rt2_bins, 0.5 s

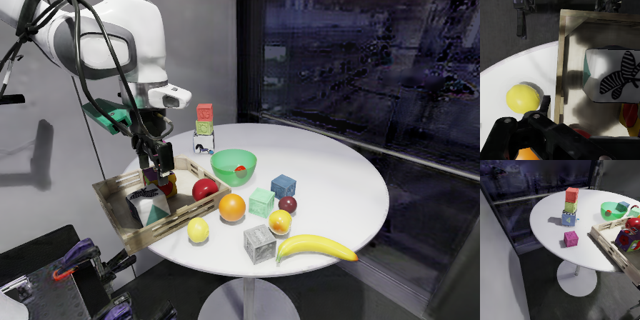R 365 -2 155, -8 3 -100, 0 100 3, 88. Camera 178 -490 459, 60 64 -48, 72 -69 -1

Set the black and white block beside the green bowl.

0 126 146 110 124 122 127 0
